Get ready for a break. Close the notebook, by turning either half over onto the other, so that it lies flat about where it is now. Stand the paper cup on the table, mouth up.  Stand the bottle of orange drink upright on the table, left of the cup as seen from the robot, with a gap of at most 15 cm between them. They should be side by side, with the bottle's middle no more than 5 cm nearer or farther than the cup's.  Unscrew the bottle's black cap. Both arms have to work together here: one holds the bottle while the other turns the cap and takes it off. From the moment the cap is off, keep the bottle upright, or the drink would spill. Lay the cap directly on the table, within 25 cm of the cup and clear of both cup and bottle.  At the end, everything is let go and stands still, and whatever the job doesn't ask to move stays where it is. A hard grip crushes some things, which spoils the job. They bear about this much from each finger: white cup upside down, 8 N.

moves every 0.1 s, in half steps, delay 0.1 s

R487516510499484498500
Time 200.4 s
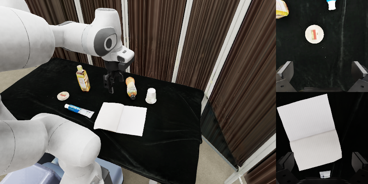C543 R470623392501600496458497409085e422537287 L359623445498600499457498410085e308537339

R474530521499468496500
R457558537497442493500
R445586546496426491500
R434618555490404487500
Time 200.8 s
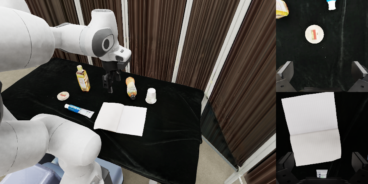C543 R465627397503600498479499402085e424535289 L359623445498600499457498410085e308537339

R431638558487390484500
R429650559483382483500
R430656561478378483500
R433660559474378484500
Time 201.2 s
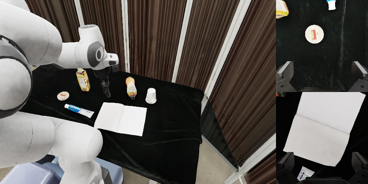C543 R455643404511599498527495404085e430532298 L359623445498600499457498410085e308537339

R435662558472378485500
R440662554471384486500
R444658555471388488500
R454646551472404490500
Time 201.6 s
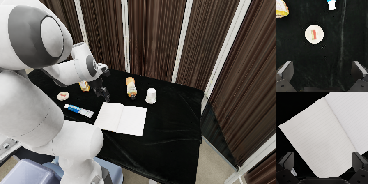C543 R446664411522597497576481438085e434529321 L359623445498600499457498410085e308537339

R463636547474418493500
R476616538479438496500
R487598531484454498500
R498574522490472497500
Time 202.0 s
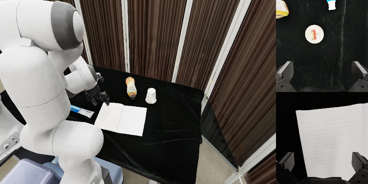C543 R440682416528596496593472475085e436533344 L359623445498600499457498410085e308537339

R504556516495484498500
R509538511497490499500
R510530509
R507524508
